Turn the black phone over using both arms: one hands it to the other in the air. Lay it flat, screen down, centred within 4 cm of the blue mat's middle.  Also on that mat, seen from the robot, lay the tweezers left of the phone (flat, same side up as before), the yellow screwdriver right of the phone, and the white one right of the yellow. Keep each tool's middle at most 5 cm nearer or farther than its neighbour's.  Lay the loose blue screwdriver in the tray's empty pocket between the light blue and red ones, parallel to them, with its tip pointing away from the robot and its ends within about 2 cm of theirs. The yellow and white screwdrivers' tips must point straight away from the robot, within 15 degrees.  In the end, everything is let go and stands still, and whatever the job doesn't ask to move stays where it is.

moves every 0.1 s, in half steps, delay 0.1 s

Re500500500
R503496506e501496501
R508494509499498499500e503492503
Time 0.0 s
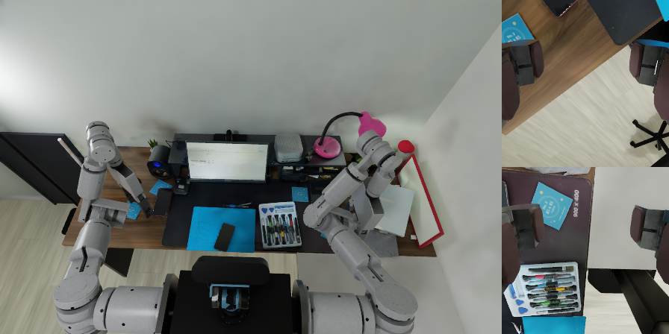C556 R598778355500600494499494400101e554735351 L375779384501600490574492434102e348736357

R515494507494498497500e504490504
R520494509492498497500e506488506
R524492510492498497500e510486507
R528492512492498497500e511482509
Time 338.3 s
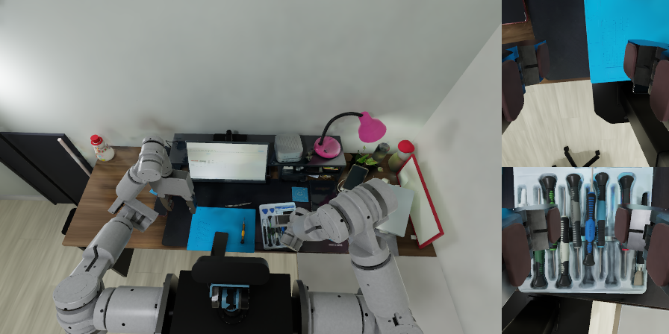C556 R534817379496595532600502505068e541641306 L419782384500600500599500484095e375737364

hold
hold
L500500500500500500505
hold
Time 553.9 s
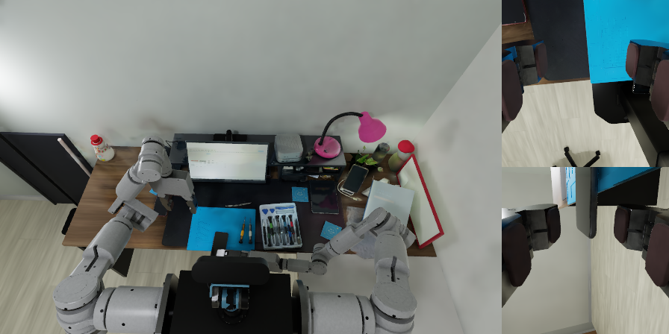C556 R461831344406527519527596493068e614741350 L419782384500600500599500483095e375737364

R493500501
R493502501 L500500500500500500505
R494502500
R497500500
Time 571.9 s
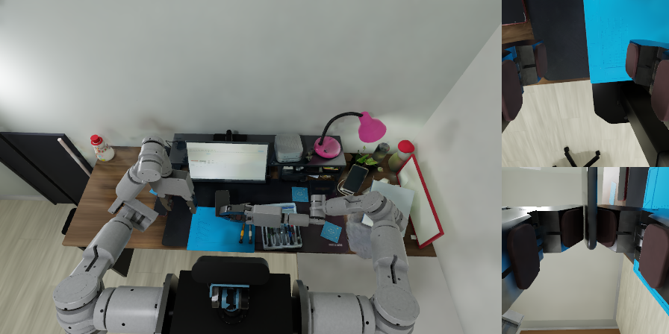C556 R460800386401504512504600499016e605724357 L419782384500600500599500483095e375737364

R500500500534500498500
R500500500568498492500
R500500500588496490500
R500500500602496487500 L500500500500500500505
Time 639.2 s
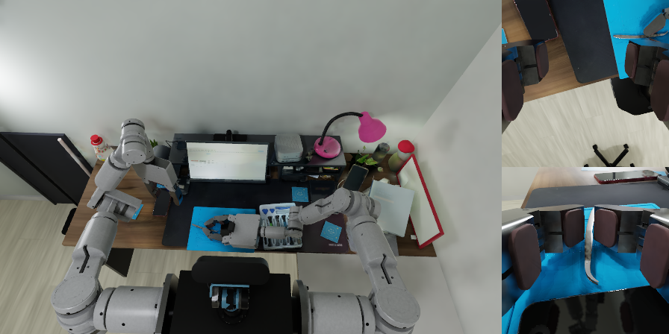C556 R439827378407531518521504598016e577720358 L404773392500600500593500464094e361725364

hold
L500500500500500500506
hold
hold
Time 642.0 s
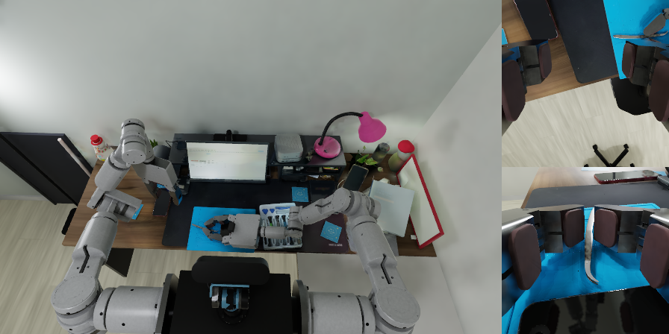C556 R439827378407531518521504598016e577720358 L405773392500600500593500464092e361725364

hold
hold
L500500500500500500506
hold
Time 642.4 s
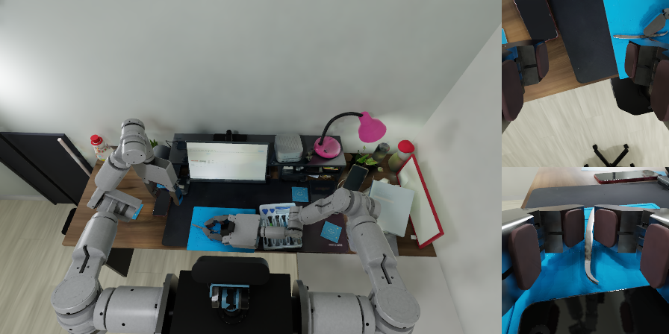C556 R439827378407531518521504598016e577720358 L405773392500600500593500464094e361725364

hold
L500500500500500500506
hold
hold
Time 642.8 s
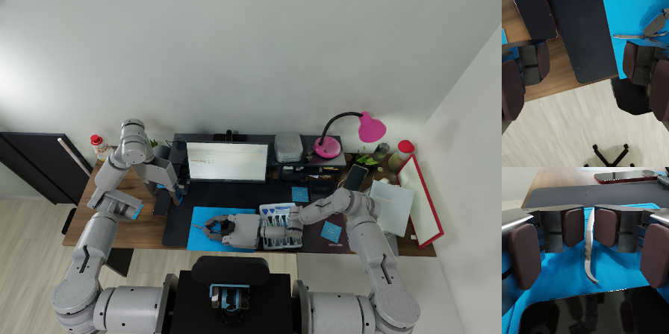C556 R439827378407531518521504598016e577720358 L405773392500600500593500464090e361725364

L500500500500500500507
hold
R499500499501500501508
R499500499500500500508 L500500500500500500506
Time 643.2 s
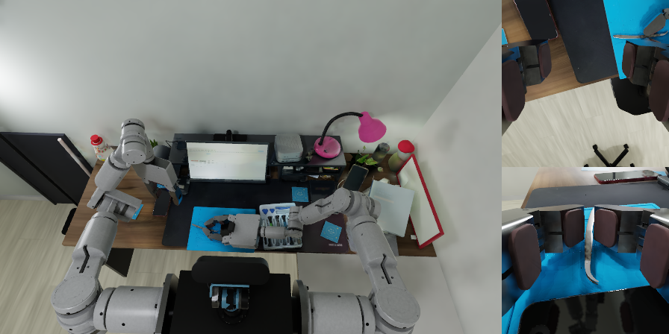C556 R439827378407531518521504598018e577720358 L405773392500600500593500464092e361725364

hold
R501496501
L500500500500500500505
hold
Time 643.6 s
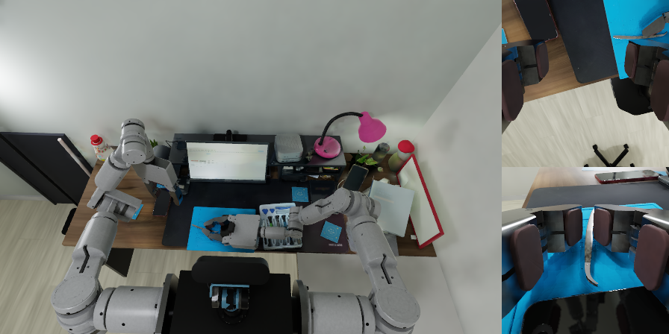C556 R439827378407531518521504598022e577720358 L405773392500600500593500464092e361725364

R497480500
R499460499 L500500500500500500505
R503442511 L500500500
R507434524
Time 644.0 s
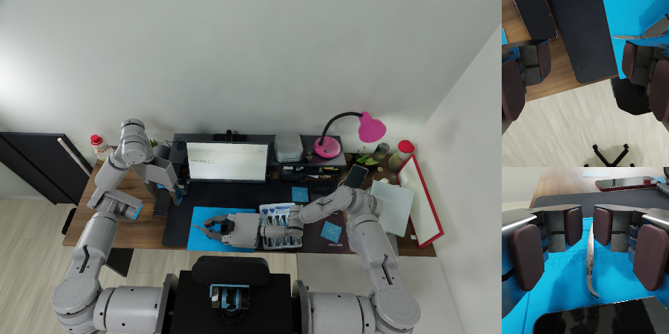C556 R439821378407531518521505598023e578715359 L405773392500600500593500464090e361725364

R511420540
R515414550
R515410555
R515410555
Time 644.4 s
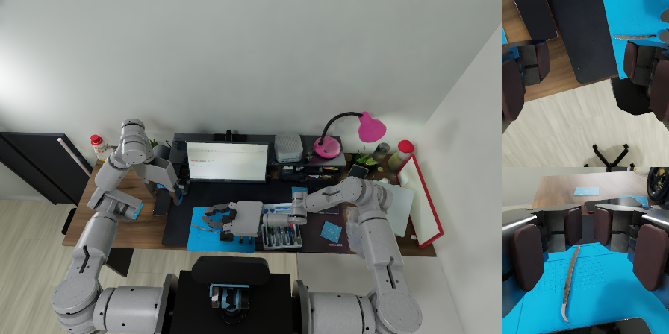C556 R442805386407531518521505598023e581700358 L405773392500600500593500464093e361725364

R514420548
R511432540
R507454530
R504468521e490472490
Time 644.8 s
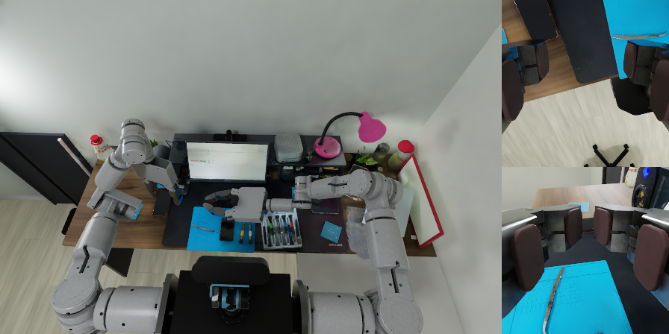C556 R444790395407531518521505598023e582686356 L405773392500600500593500464091e361725364

R503484509e490484496 L500500500500500500505
R501496501
hold
L500500500500500500505
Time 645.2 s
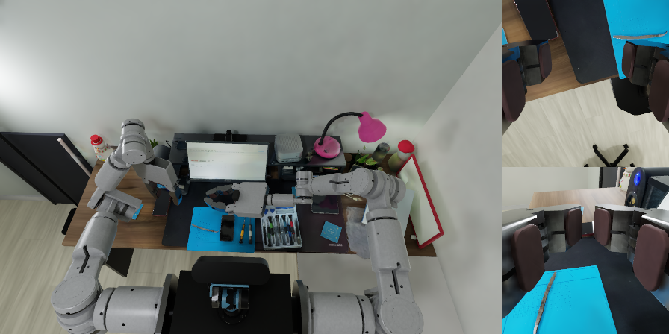C556 R445787398407531519522504598023e581683355 L405773392500600500593500464091e361725364

hold
hold
L500500500500500500506
hold
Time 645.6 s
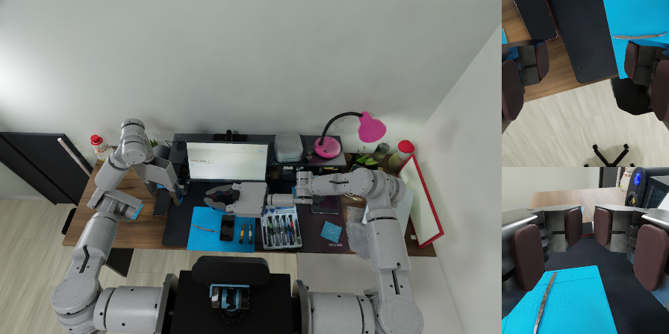C556 R445787398407531519522504598023e581683355 L405773392500600500593500464093e361725364

hold
L500500500500500500507
hold
hold
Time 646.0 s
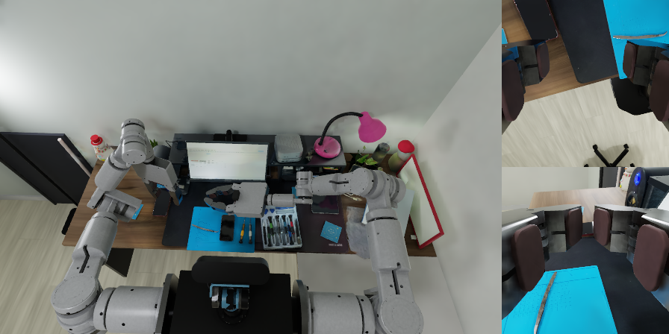C556 R445787398407531519522504598023e581683355 L405773392500600500593500464090e361725364

L500500500500500500506
hold
hold
L500500500500500500506
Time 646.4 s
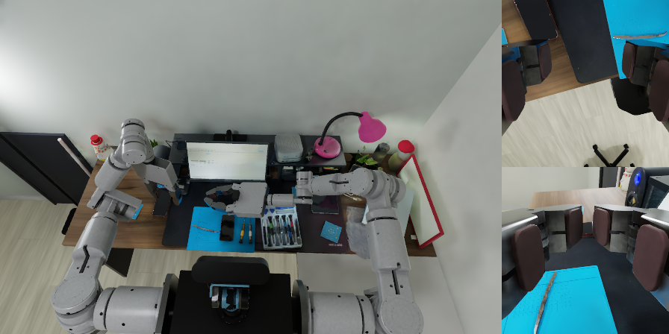C556 R445787398407531519522504598022e581683355 L405773392500600500593500464092e361725364

hold
hold
L500500500500500500506
hold
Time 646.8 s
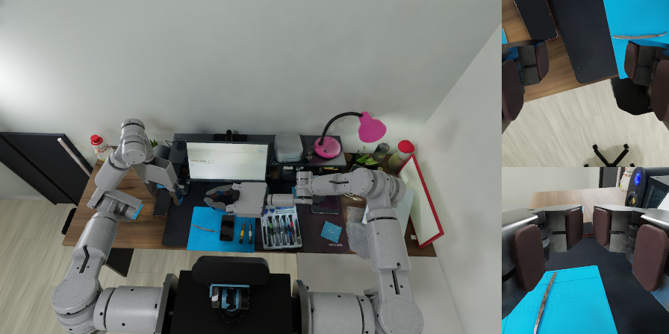C556 R445787398407531519522504598022e581683355 L405773392500600500593500464092e361725364

hold
hold
hold
hold
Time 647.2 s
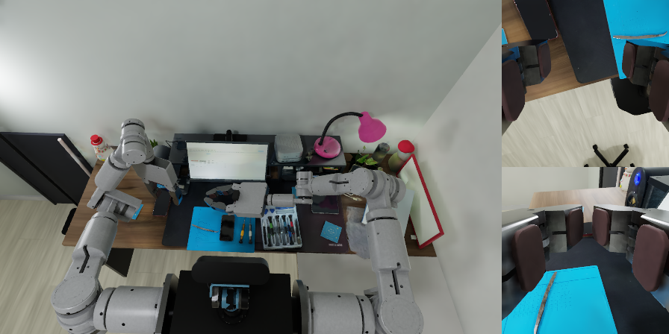C556 R445787398407531519522504598022e581683355 L405773392500600500593500464091e361725364

hold
hold
hold
hold
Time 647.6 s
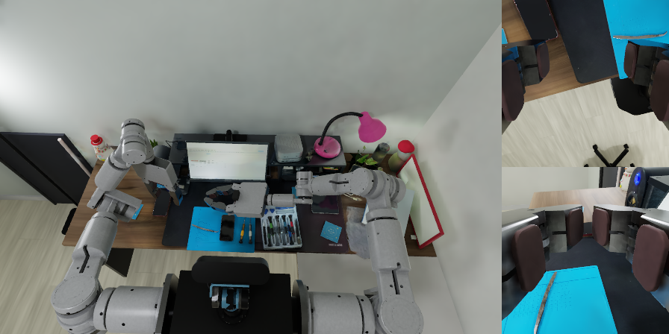C556 R445787398407531519522504598023e581683355 L405773392500600500593500464093e361725364

hold
hold
hold
hold
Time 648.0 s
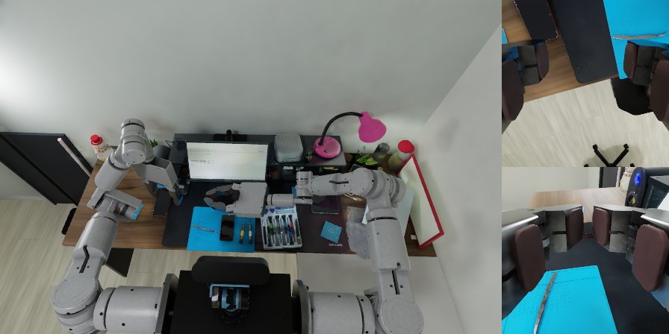C556 R445787398407531519522504598023e581683355 L405773392500600500593500464091e361725364

L500500500500500500505
hold
hold
L500500500500500500506
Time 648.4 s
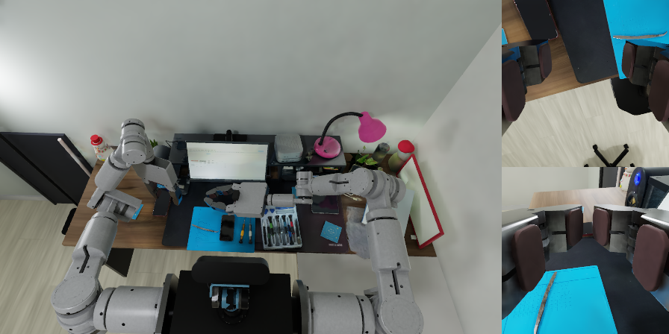C556 R445787398407531519522504598023e581683355 L405773392500600500593500464092e361725364

hold
hold
L500500500500500500506
hold
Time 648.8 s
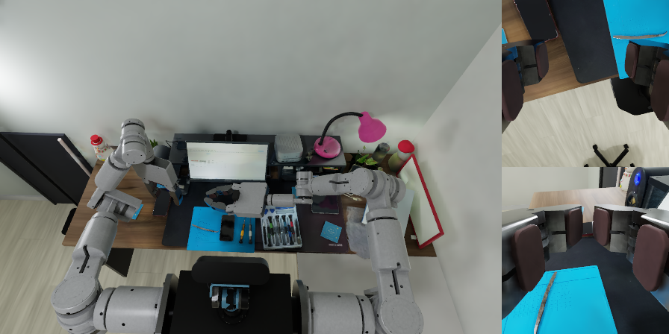C556 R445787398407531519522504598023e581683355 L405773392500600500593500464093e361725364

hold
L500500500500500500507
hold
hold
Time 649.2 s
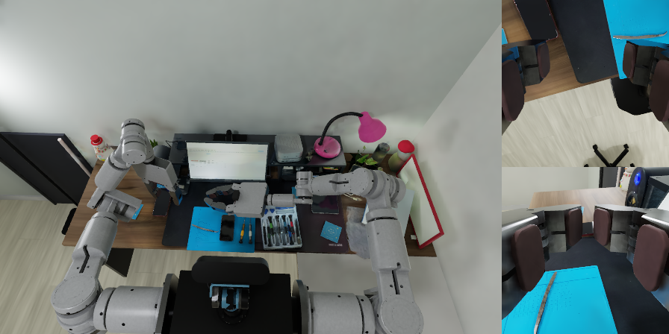C556 R445787398407531519522504598023e581683355 L405773392500600500593500464090e361725364

L500500500500500500506
hold
hold
L500500500500500500506
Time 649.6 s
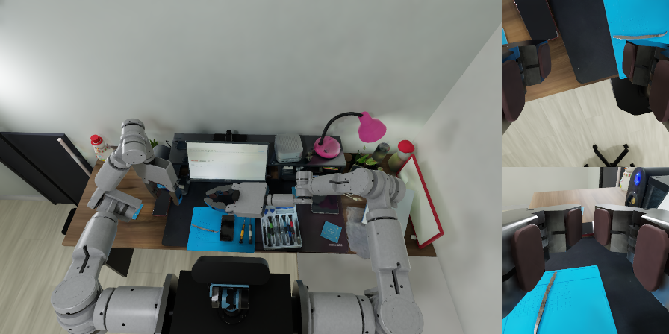C556 R445787398407531519522504598023e581683355 L405773392500600500593500464092e361725364

hold
hold
hold
hold
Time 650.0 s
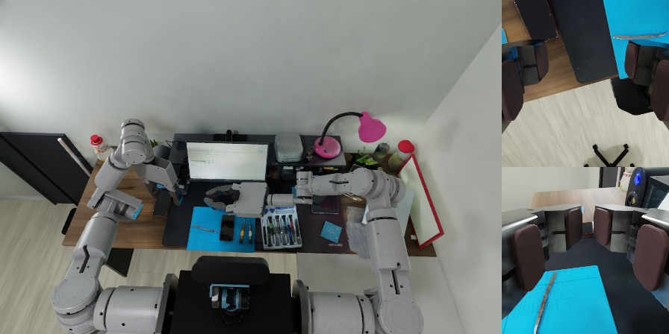C556 R445787398407531519522504598023e581683355 L405773392500600500593500464093e361725364

hold
hold
hold
hold
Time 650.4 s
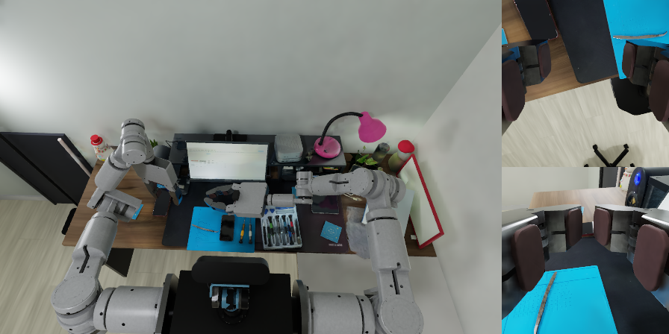C556 R445787398407531519522504598023e581683355 L405773392500600500593500464091e361725364

hold
hold
hold
hold
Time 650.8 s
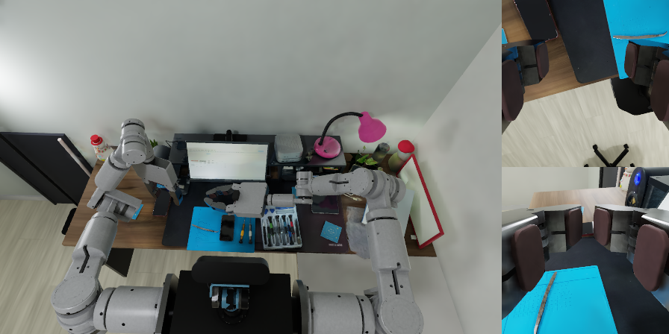C556 R445787398407531519522504598023e581683355 L405773392500600500593500464094e361725364

hold
L500500500500500500505
hold
hold
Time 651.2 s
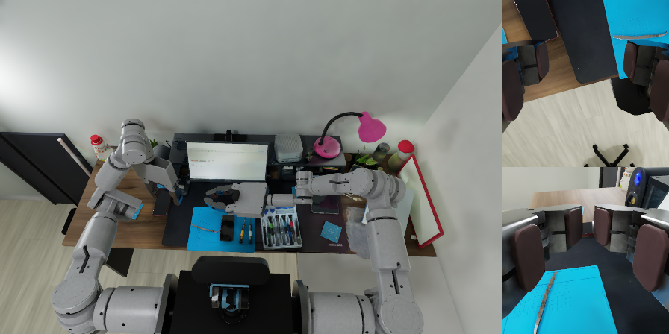C556 R445787398407531519522504598023e581683355 L405773392500600500593500464091e361725364

L500500500500500500505
hold
hold
L500500500500500500507
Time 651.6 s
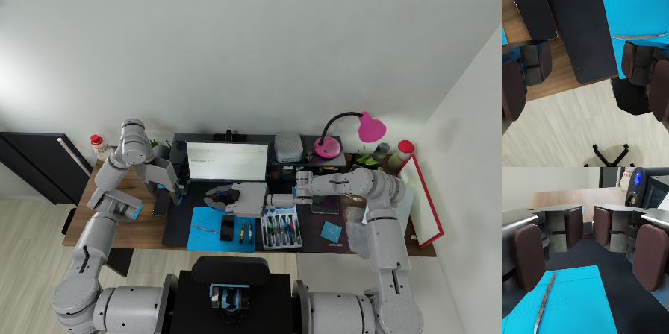C556 R445787398407531519522504598022e581683355 L405773392500600500593500464091e361725364

hold
hold
L500500500500500500506
hold
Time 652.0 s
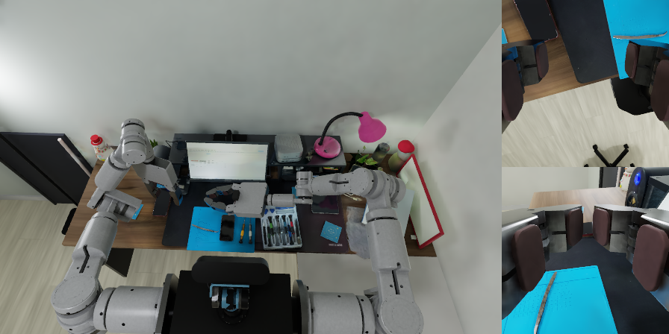C556 R445787398407531519522504598022e581683355 L405773392500600500593500464093e361725364

hold
L500500500500500500507
hold
hold
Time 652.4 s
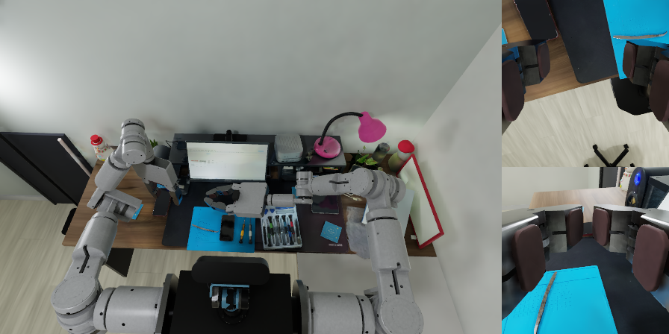C556 R445787398407531519522504598022e581683355 L405773392500600500593500464090e361725364

L501500501500500500506
hold
hold
hold
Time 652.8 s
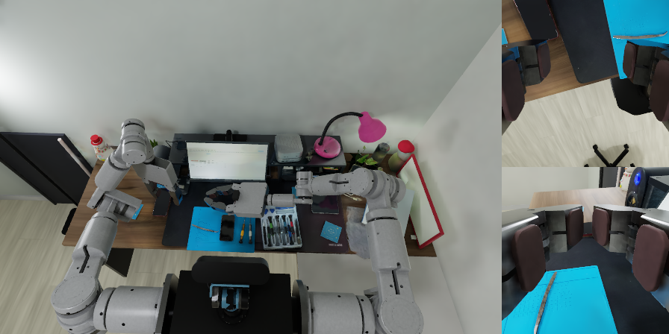C556 R445787398407531519522504598022e581683355 L404773392500600500593500464093e361725364

hold
hold
hold
hold
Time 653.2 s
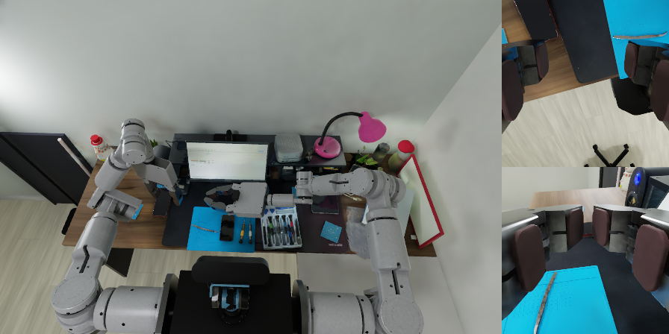C556 R445787398407531519522504598023e581683355 L404773392500600500593500464092e361725364

hold
hold
hold
hold
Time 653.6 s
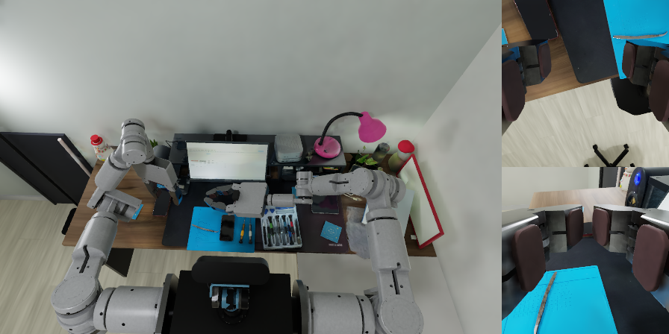C556 R445787398407531519522504598023e581683355 L404773392500600500593500464092e361725364

hold
hold
hold
hold
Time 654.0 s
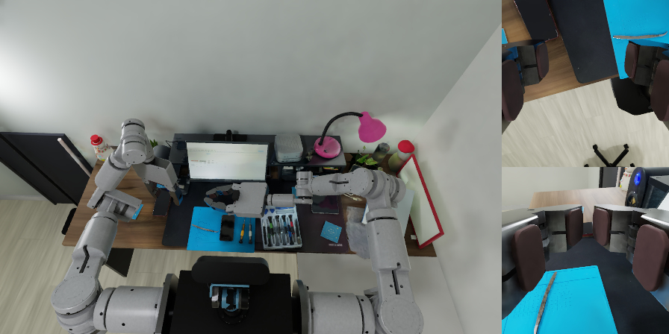C556 R445787398407531519522504598023e581683355 L404773392500600500593500464094e361725364

hold
L500500500500500500505
hold
hold
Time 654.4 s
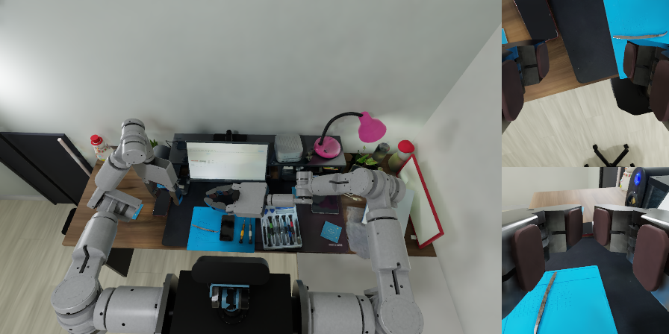C556 R445787398407531519522504598023e581683355 L404773392500600500593500464091e361725364

L500500500500500500506
hold
hold
L500500500500500500506
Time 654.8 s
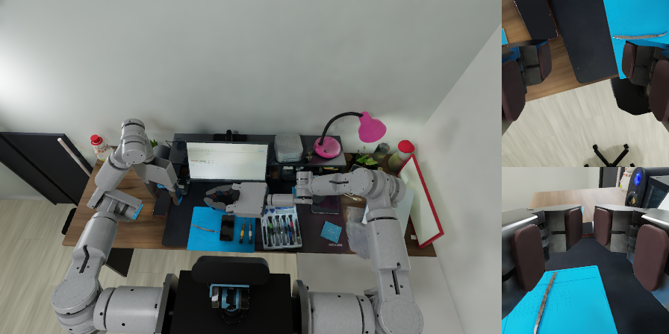C556 R445787398407531519522504598023e581683355 L404773392500600500593500464092e361725364

hold
hold
L500500500499500499507
hold
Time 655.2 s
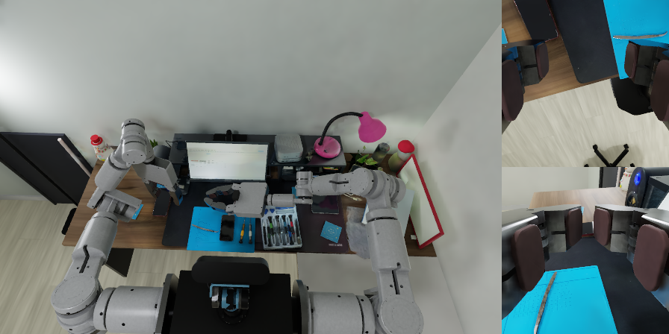C556 R445787398407531519522504598023e581683355 L405773392500600500593500464093e361725364

hold
L500500500500500500506
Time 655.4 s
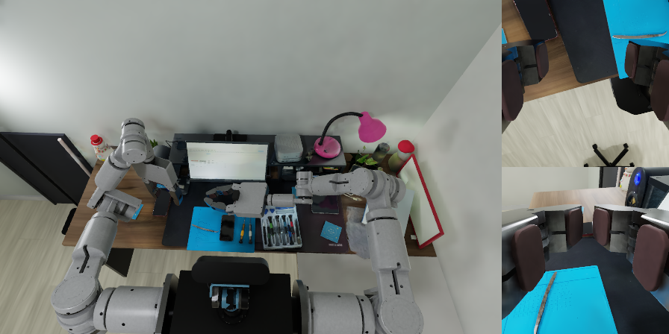C556 R445787398407531519522504598023e581683355 L405773392500600499593500464095e361725364

done
